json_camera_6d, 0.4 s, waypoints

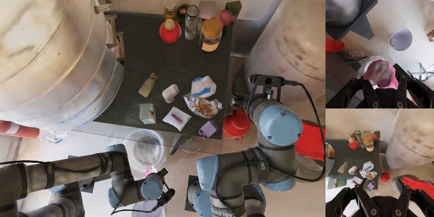R 287 -37 759, 16 -25 95, 98 13 -13, 88. L -37 337 1094, 0 21 98, -75 65 -14, 71. Camera 1681, -8 -22 -97
{"right": {"position": [0.287, -0.037, 0.759], "rotation": [0.087, -0.959, -0.270, 0.983, 0.126, -0.132], "gripper": 0.088}, "left": {"position": [-0.037, 0.337, 1.094], "rotation": [0.663, 0.731, -0.160, -0.748, 0.649, -0.136], "gripper": 0.071}}

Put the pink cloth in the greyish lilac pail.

{"right": {"position": [0.287, -0.037, 0.759], "rotation": [0.087, -0.959, -0.270, 0.983, 0.126, -0.132], "gripper": 0.088}, "left": {"position": [-0.032, 0.367, 1.107], "rotation": [0.665, 0.730, -0.162, -0.747, 0.651, -0.134], "gripper": 0.031}}
